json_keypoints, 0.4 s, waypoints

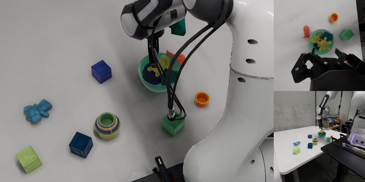R 565 -59 152, -10 -6 -99, -91 41 7, 88. Camera -180 300 1135, 53 -21 -82, -37 -93 0
{"arm": {"points": [577.2, -51.8, 271.4, 614.0, -81.3, 148.6, 515.8, -37.4, 156.0]}}

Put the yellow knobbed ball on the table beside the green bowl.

{"arm": {"points": [570.7, -52.5, 231.4, 608.8, -83.0, 109.3, 511.4, -37.6, 115.0]}}
